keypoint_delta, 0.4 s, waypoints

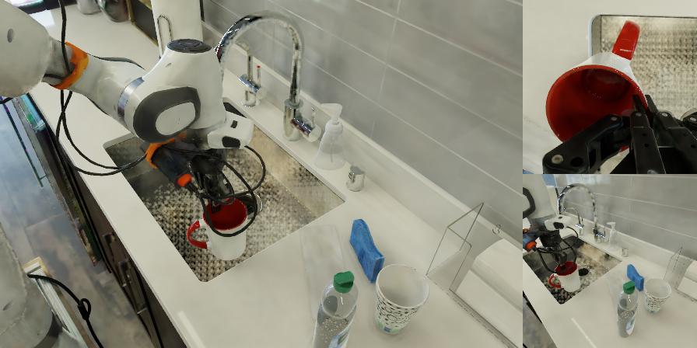R -95 676 626, 5 100 -6, -59 8 80, 6. Camera 798, 0 68 73, 100 0 0

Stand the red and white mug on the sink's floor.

R444614601497501504504500495
